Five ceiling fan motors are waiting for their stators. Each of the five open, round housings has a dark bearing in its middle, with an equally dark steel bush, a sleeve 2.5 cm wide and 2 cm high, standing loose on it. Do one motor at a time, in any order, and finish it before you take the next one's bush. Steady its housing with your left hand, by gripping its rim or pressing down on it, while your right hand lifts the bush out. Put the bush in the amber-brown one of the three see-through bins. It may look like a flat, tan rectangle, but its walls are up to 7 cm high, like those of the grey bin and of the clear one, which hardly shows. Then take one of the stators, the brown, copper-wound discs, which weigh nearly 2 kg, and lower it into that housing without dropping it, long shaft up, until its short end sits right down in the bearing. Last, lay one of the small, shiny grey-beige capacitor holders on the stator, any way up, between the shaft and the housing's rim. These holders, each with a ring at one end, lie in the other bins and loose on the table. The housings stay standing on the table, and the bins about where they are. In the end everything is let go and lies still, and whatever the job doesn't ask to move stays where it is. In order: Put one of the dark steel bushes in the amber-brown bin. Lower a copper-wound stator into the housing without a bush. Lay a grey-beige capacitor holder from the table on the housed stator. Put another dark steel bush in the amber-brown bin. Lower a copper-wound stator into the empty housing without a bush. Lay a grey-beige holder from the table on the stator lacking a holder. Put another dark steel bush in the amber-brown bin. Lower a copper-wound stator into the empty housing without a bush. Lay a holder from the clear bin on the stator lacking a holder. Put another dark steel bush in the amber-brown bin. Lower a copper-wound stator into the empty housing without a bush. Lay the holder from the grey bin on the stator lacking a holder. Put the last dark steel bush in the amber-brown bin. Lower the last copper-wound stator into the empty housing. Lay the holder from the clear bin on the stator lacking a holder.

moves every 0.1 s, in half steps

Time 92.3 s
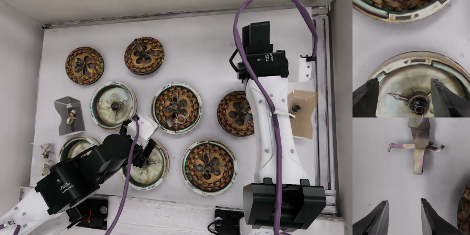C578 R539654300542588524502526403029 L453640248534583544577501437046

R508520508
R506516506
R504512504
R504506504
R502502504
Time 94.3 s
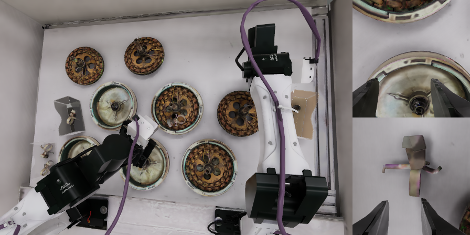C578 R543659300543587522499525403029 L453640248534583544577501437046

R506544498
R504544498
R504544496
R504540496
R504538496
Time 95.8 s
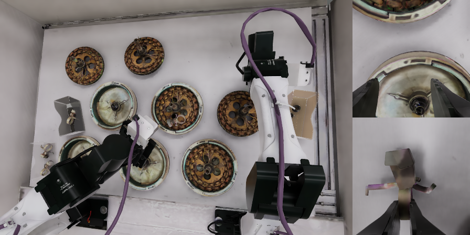C578 R544667301544587522498525403010 L453640248534583544577501437046

R500508494498500500491
R500504496498500500491
R498504496498500500491
R498504496
R498504496
R498502496
R498502496
R500502496
R500502496
R500502498
R498502498
R500494498 L500502494
R500486500 L499504488502502500500
R500466500 L496508470504508500500
R498448498 L493514454506512500500
R498420492500492500491 L490512434512520499500
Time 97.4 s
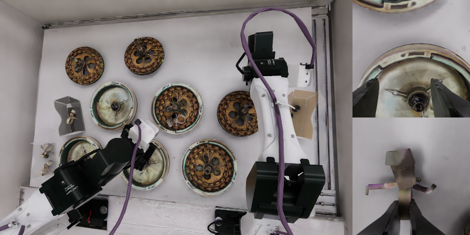C578 R544667299544588518497522402010 L451644244534585541576502435046

R498394496506486500491 L494500426518526495500
R497374488510476501491 L496496424524530495500
R497354482514468501491 L496498428526530495500
R496346468516462503491 L496504430528532494500
R493362450514460503491 L494508432528532494500
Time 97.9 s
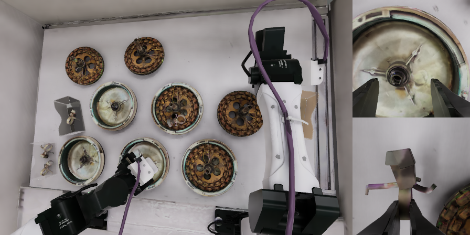C578 R545655296543588522507521403010 L450646228543581540562506422046

R486396431508458504491 L492508432526534493500
R484420425506456504491 L494506432525534491500
R479436421506456506491 L496504436525534491500
R480436427510454505491 L498506438525534491500
R478440431514454505491 L499506450522528491500
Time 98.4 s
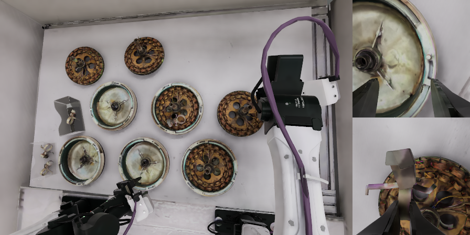C578 R544645277536590526526517405010 L448650211555576536542513410046

R474444435516452505491 L500504460518522493500
R470452436516452505491 L499500476514514493500
R468458438516450505491 L501498488510508495500
R464466438516448505491 L500498496508504496500
R460470438518448505491 L500498504508500498500
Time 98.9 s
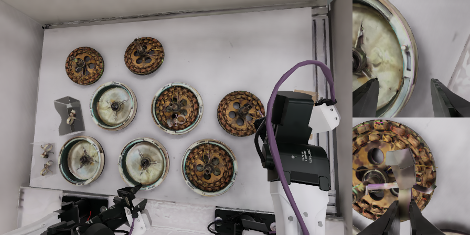C578 R540643258526591534549518415010 L448651205560573533531516406046

R456474440518444505491 L498498504508500498500
R453476443518442505491 L498498504508500498500
R449478445516440503491 L498500504506500498500
R447482445516438503491 L498498506506498498500
R443484447516436505491 L498498506
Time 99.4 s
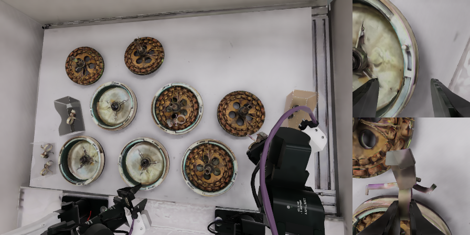C578 R535643243514590541570521432010 L448651205561572534532517407046

R441488445514434505491 L500496504
R435490446512432505491
R433492448510430505491
R433494450508430506491
R437494452508430508491
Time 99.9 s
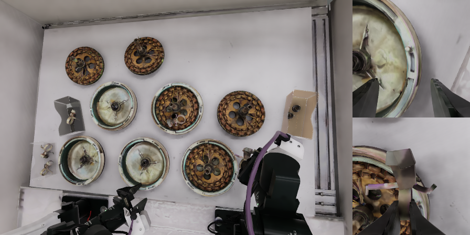C578 R527645232500590544587522456010 L448650205561571536532519407046

R437498452508432508491
R437498452508432508491
R433502450510432507491
R433504452510434507491
R448500465511450509491
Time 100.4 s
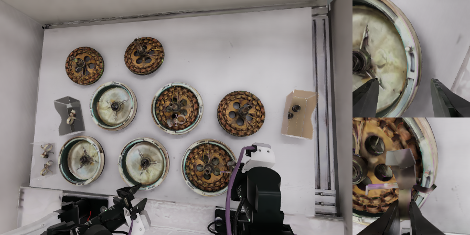C578 R518649221483590540597522491010 L448650205561571536532519407046

R456504474509460510491
R463506482509468510491
R461510484509470510491
R466508494511476509491
R472504506515482509491
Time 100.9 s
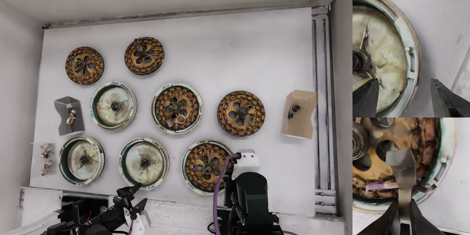C578 R514653215478591534597522503010 L448650205561571536532519407046

R477500515515486511491
R479498519517488511491
R479498521517488511491
R481502517515488509491
R483502511510490507491
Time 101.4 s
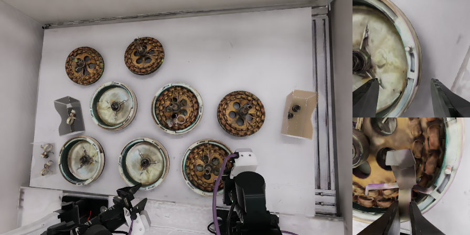C578 R513657217476590537597524506010 L448650205561571536532519407046

R484498509508490508491
R486494505508490508491
R486492505508490506491
R486492505508490508491
R486492505506490506520
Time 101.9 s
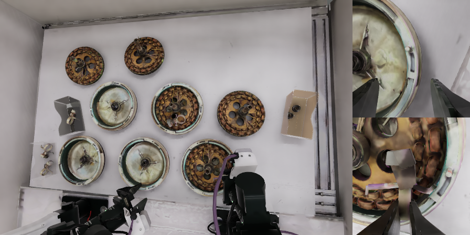C578 R513657217475589538597524507010 L448650205561571536532519407046

R486490507506492506520
R488490507506494506518
R490488509506496506500
R492490508506498504500
R496494506
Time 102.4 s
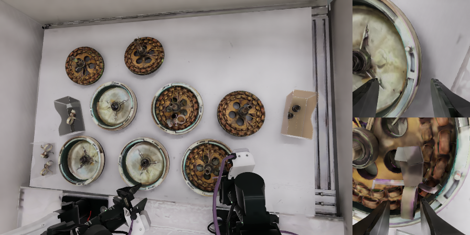C578 R512657217472588538596526511028 L448650205561571536532519407046

R498494506
R500496504
R500496502
R500496502
hold
hold
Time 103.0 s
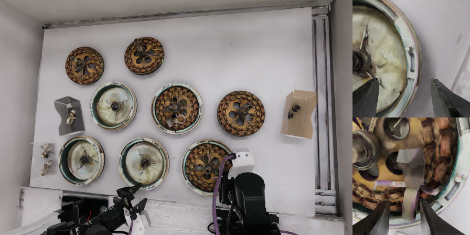C578 R511656217471588539596526511028 L448650205561571535532519407046

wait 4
R502490502
R502484502
R502466502
R502450500
R498432500
R498422498496502498500
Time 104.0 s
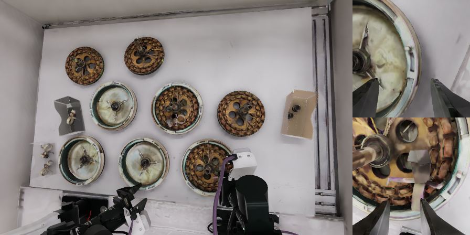C578 R511648219471586542596527512028 L448650205561571535532519407046

R486424501492502494500
R478430503489504491500
R463450510487502487500
R455462521487506485500
R450478529491508484500
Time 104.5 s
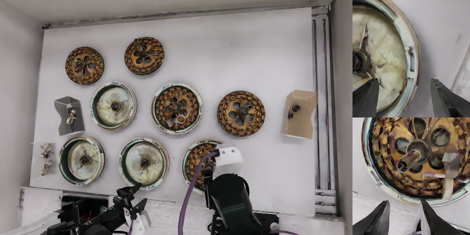C578 R502635222471588538596524517028 L448650205561571535532519407046

R446488537493510484500
R444500539497510484506
R438500544501510486506
R435504546503510488510
R431510546505512488506
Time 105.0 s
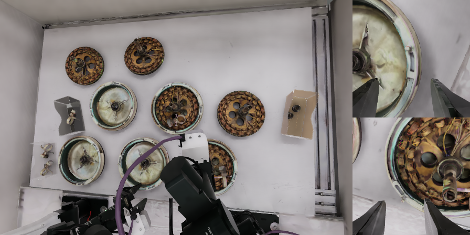C578 R488636227479593531597516517037 L448650205561571535532519407046

R430516540505512488509
R428518536505510488506
R428520530505510490505
R428520528507510490500
R427522520507510490500
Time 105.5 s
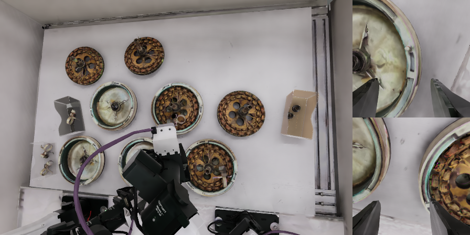C578 R472642230486594530598510517044 L448650205561571535532519407046

R427522516505508488500
R427522512505508488500
R428524508505510488500
R432526502505510486500
R440524497505510486500
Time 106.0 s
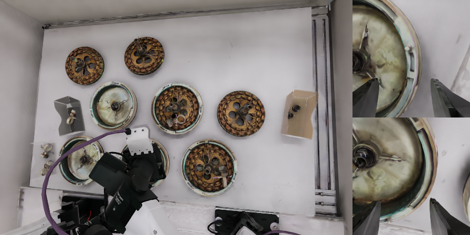C578 R457646230490595530598505517044 L448650205561571535532519407046

R462516500503508488500
R476514499503508488500
R484512501503506488500
R482512499503504488500
R486514499503504488500
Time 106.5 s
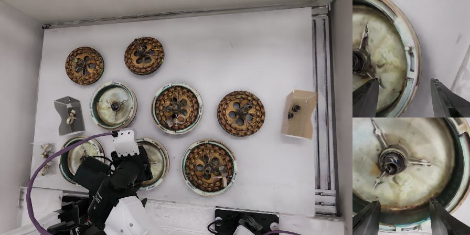C578 R447649228492595531599503516044 L448650205561571535532519407046

R494512498503502488500
R498508502503502488500
R498506504503502490500
R498508504503500490500
R504508504503502490500
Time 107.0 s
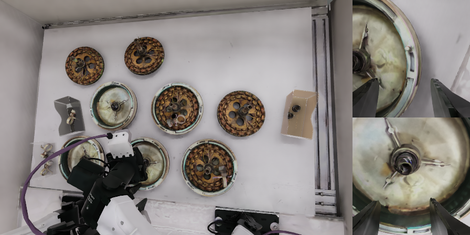C578 R443651227493595530598502517044 L448650205561571535532519407046

R504508504505500490500
R500508504505500490500
R502506506505500490500
R506504508504502492500
R512504507504502492500
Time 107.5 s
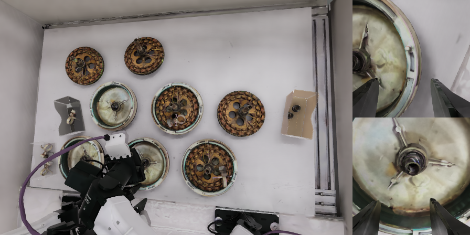C578 R441652226493595530598501519044 L448650205561571535532519407046

R515502509504502492500
R515502509504502492500
R515502509504502492500
R515502509504502492500
R510502507504502494500
R508502506
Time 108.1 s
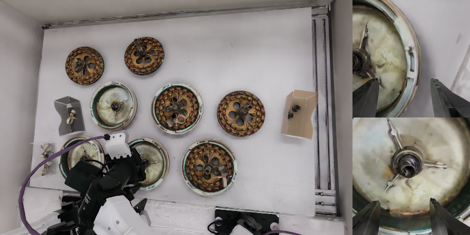C578 R441652227495595532598499518044 L448650205561571535532519407046

R504502504
hold
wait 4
R498504498 L502508500
R498510498 L502514500
R498526500 L506534502
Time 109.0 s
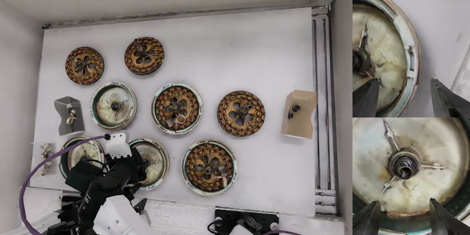C578 R442652227496594533598498518044 L447651205560571535532519407046

R500542500 L512552503
R500542500 L516542503
R504554498 L522532505502502494500
R504554500 L528516506501502490500
R504554502 L527516508501502490500
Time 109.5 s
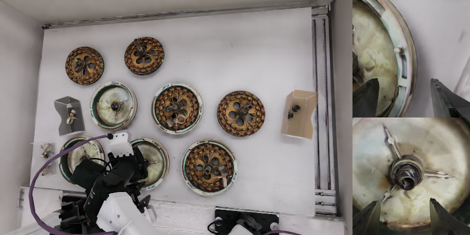C578 R441657227496594533598498518044 L448659205559573535531519407046

R504546500 L520516507502502492500
R502542500 L516510507502502494500
R504538500 L516504507502500494500
R506538500 L514504507502500494500
R508538498 L512506507
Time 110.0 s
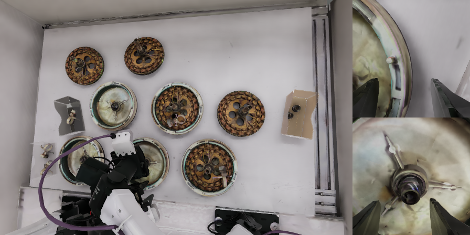C578 R440662228495594533598498518044 L450663205560572534531518407046

R510532497 L508504508
R508530498 L508502508
R510530497 L506500508
R510528497 L506500508
R512526497 L504500508
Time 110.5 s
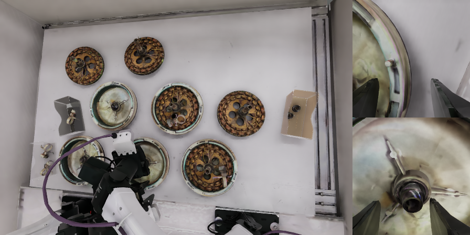C578 R440664228495594533598499518044 L450663205561572534531518407046

R512522497 L504500508
R512520497 L504500506
R514520497 L502500504
R514520495
R512516495498500496460 L500498500500500500460
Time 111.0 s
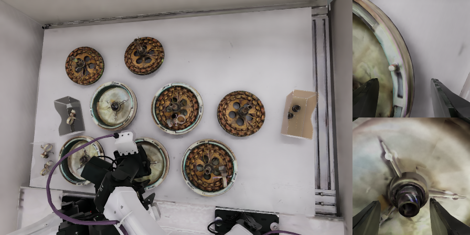C578 R441666228496594533598498518038 L451663206561571534531518407040

R506506498498500498460 L500498500500500500460
R500500500500500500468 L500498498500500500467
R500500500500500500479 L500498498500500500483
R500500500500500500479 L500498498500500500483
R500500500500500500479 L500498498500500500483
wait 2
R500490500
R500480500
R500464500
R498446500
R510420505
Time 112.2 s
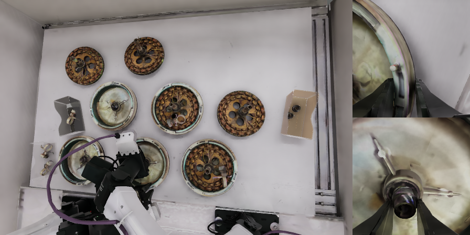C578 R442665227498595532598496518022 L451663206561571535531519407018

R521398513
R527400512500498504490
R547402515500490506490
R561412519500482508490
R573424516498474508490
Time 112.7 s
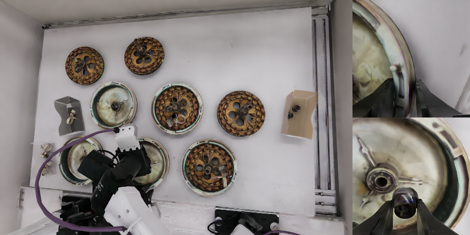C578 R449654232497595532598496520022 L451663206561571535531519407018

R585444515496470504490
R585460513494464502490
R583470509494460502490
R581474511494460504490
R577472514496460506490
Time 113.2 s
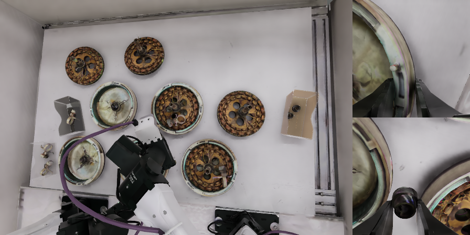C578 R469650237496596527594495534022 L451663206561571535531519407018

R569470518498460508490
R569474518498460508490 L500488500500500500523
R569480518498462508490 L500478500500500500523
R569482518498462508490 L500470500500500500521
R569482518498464508490 L498450504
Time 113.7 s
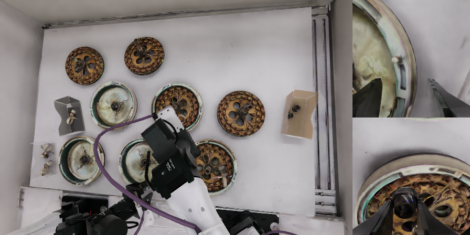C578 R486649243492597523587496549022 L449661206560572534531519407040

R569482518500464508490 L492436508502496494500
R569484516500464508490 L482432509
R571486514500464508490 L461442514
R571486516498464508490 L439456522
R569486514498466506490 L423468524
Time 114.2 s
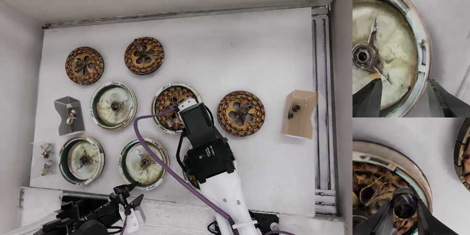C578 R501650248489597520581497559022 L445651208562569537534518408040

R569486512498466506490 L417480521
R569488512498466506490 L413492515496506508500
R565488514498466506490 L412504511495506510500
R567488520496466506490 L410514507493506512500
R566490524496464506490 L410518505493504510500
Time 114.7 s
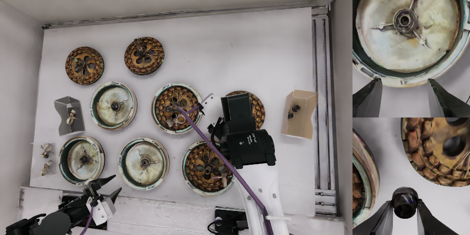C578 R520650252488598515572498569022 L426643215561568542540519410040

R562486530498464508490 L414518503493504510500
R564484530500464508490 L414518503492502508500
R564482530502464508490 L418518503492500508500
R562484530500464508490 L422516502492498506500
R564488530500462508490 L426512502492496504493
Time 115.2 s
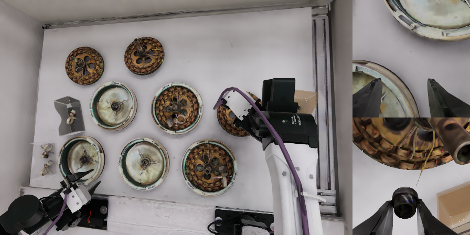C578 R537651258487598512561499579022 L407643219553570548551519416039

R564488530500460508490 L428508502492494500493
R562488528500460508490 L432502504494492498495
R562488528500460508490 L436494508496490496500
R560490529500462508490 L443486511500492496500
R562494528500468508490 L443482515502490494500
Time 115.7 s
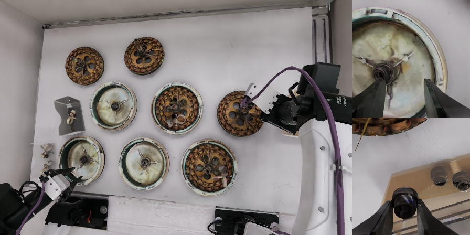C578 R553652263486599508547500588022 L390644221542573555566517427034

R562496528500474508490 L441486517502488494500
R560502527502486508490 L437486522502486494500
R558508527502494508490 L437486524504486494500
R551510523502502508490 L439484528506488494500
R531522520502502508490 L436484530508490494500
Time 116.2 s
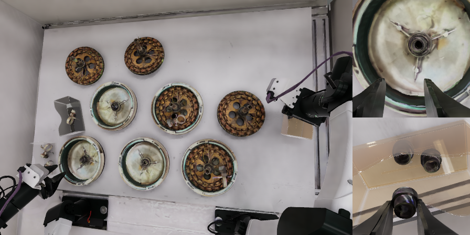C578 R569658268485599506543501590022 L372644224528574561582515444034

R511534513502500508490 L432482532510490493500
R495540512504498508490 L432482534510490495500
R489538511504498508490 L428484536510494495500
R484536507502498508490 L424486540510496497500
R484530507502498508490 L420482543514496499500
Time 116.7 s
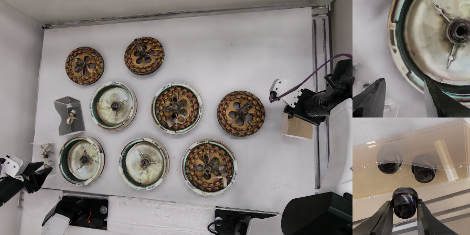C578 R572665269485599506543501590022 L357644226522576561589510455034

R484516507504498508490 L416486545514498499500
R482508505502498508490 L414488543514498499500
R482502505502498508490 L414488543514500499500
R480500503502498508514 L412498543514496501500
R480498501500498508513 L412508543514492501500
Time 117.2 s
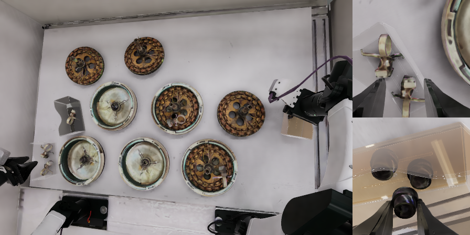C578 R572666269486599507543499590027 L341645231518576562591510461034

R480498499501498510512 L434508538514492501500
R482492499500498508500 L456512535514496501500
R486488497500500508500 L474512532514500501500
R488458497 L488516527514502497500
R492428496 L497526522510504493500
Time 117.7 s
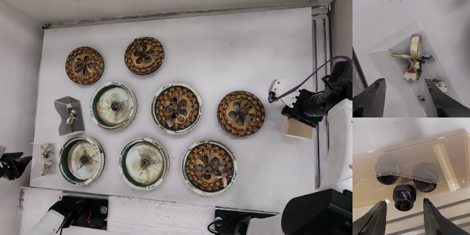C578 R571666269483598507543501590034 L333646234513575565592516463034

R492426500 L505526518508504492500
R488406507504508502500 L509520516507504490500
R478400499502518504500 L511514513507504490500
R478408497502520504500 L511512513507502490500
R468414500502532506500 L513512513507504490500
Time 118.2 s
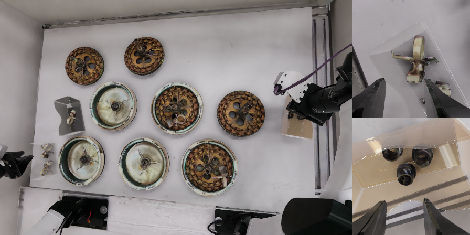C578 R570656270482598507548503587034 L333648235513574566592516463034

R456426497502540506500 L513512513507504490500
R444430499502550508500 L513512509505502490500
R440428503506554508500 L508506508504502494500
R436430506508558508506 L504500504
R436434506508560508506
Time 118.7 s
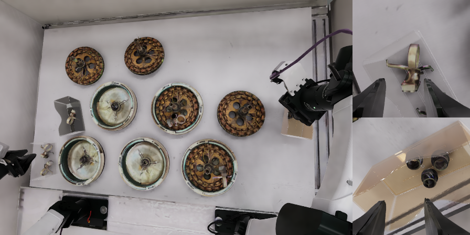C578 R562649269480598510569507572037 L334650236517572567592513462034

R434442506508560508511
R434454506508562508507
R434462506509562510509
R434464508511562509500
R437462512512562507500
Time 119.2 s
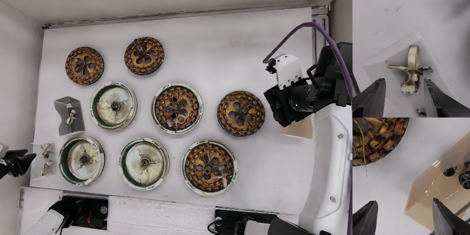C578 R551646268481597515588510546049 L334650236517572568592513462034

R435460514514562507500
R437462516514562507500
R439464516516562505500
R445468517516560503500
R453470517516554501500
